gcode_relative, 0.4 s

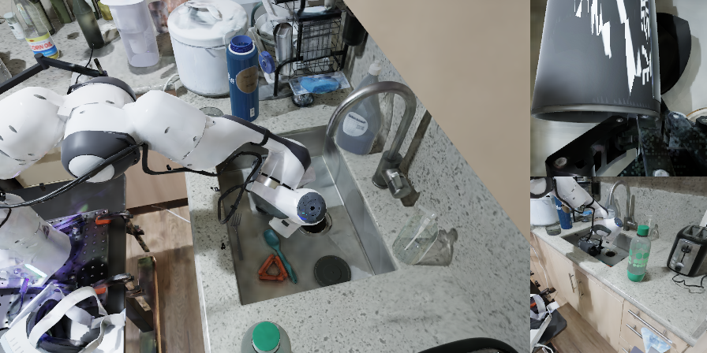R 697 25 -110, 4 59 -81, 99 -12 -3, 10. Camera 472 -564 822, 16 60 -79, 97 -25 0

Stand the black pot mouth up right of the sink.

G91 G1 X-3.1 Y2.8 Z35.0 A-12.5 B1.8 C-0.1 S0.0
